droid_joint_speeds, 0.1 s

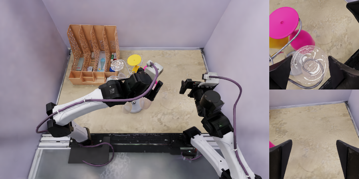R joints 24 28 49 -29 26 9, 229 -277 321, 99 -4 -14, -5 -100 -8, 89. L joints -71 87 99 -44 -25 -15, 197 -63 342, 65 -58 -49, -66 -75 0, 69. Camera -161 11 951, 49 0 -87, 0 -100 0

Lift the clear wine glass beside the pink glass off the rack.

[0.00, 0.00, 0.00, 0.00, 0.00, 0.00, 0.00, 0.00, 0.24, 0.66, -0.43, 0.05, -0.11, 0.68]
